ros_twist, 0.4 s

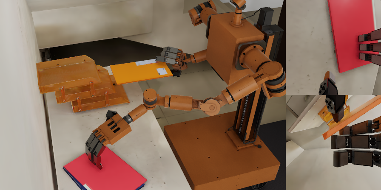R 365 -311 142, 82 -55 -17, -10 17 -98, 0, tips -142 -59 122, -122 -83 115, -71 -81 92, -51 -106 78. L 810 230 55, -29 -25 -92, 37 86 -35, 114, tips -133 43 140, -208 171 109, -183 200 102, -152 224 98. Base. Head 0 42. Camera 1030 1542 1374, -23 -76 -61, -96 29 0

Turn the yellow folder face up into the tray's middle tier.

right_twist: {linear: {x: 0.164, y: -0.012, z: -0.047}, angular: {x: -0.17, y: -0.05, z: 0.08}}
right_gripper: {position: 0.000}
right_thumb: {thumb_x: 0.000, thumb_y: 0.000, thumb_z: 0.000}
right_index: {index_x: 0.000, index_y: 0.000, index_z: 0.000}
right_middle: {middle_x: 0.000, middle_y: 0.000, middle_z: 0.000}
right_ring: {ring_x: 0.000, ring_y: 0.000, ring_z: 0.000}
left_twist: {linear: {x: -0.168, y: -0.050, z: 0.005}, angular: {x: -0.02, y: 0.00, z: 0.24}}
left_gripper: {position: 0.114}
left_thumb: {thumb_x: 0.000, thumb_y: 0.000, thumb_z: 0.000}
left_index: {index_x: -0.001, index_y: 0.000, index_z: -0.002}
left_middle: {middle_x: -0.003, middle_y: 0.002, middle_z: -0.002}
left_ring: {ring_x: -0.002, ring_y: 0.002, ring_z: -0.003}
cmd_vel: {linear: {x: 0.000, y: 0.000}, angular: {z: -0.005}}
head: {pan: 0.00, tilt: 0.00}
